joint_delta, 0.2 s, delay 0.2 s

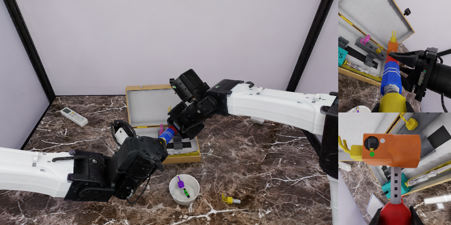R joints 52 115 99 -39 2 86, 353 -12 154, 41 42 -81, -50 -65 -58, 30. L joints -74 90 59 -1 -48 -86, 239 31 202, 86 -34 -37, 12 -58 81, 30. Camera -169 -1 663, 76 0 -65, 0 -100 -1

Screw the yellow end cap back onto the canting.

R500500501498497495488 L507507498506503695489
